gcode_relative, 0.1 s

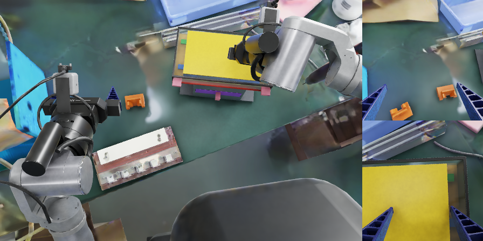R 480 -204 164, 48 -5 -88, -26 -96 -9, 81. L 435 213 214, 80 -14 -58, -16 -99 1, 103. Camera 152 36 919, 24 -4 -97, -15 -99 0

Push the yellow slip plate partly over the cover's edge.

T1 G91 G1 X1.2 Y4.4 Z-0.3 A0.0 B0.0 C0.0 S79.9
